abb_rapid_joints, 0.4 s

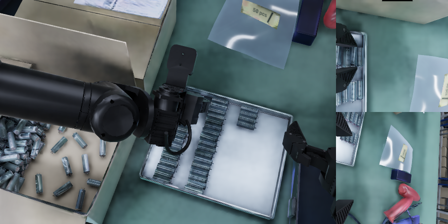R joints 3 -14 -8 -146 -33 83 -10, 480 -221 161, 79 15 -59, 19 -98 0, 108. L joints 100 150 68 -97 123 -2 58, 541 41 25, 56 -3 -83, -4 -100 1, 39. Camera 131 -21 783, 43 12 -89, 27 -96 0
T_ROB_R: MoveAbsJ [2.5,-14.1,-8.3,-145.5,-32.9,82.5,-9.8], vmax, fine, tool0;
T_ROB_R: g_MoveTo 107.8;
T_ROB_L: MoveAbsJ [99.8,149.9,67.6,-97.0,122.7,-2.3,58.1], vmax, fine, tool0;
T_ROB_L: g_MoveTo 39.3;

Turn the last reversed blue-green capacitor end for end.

T_ROB_L: MoveAbsJ [99.0,149.7,68.0,-97.8,123.4,-1.8,58.9], vmax, fine, tool0;
T_ROB_L: g_MoveTo 29.0;
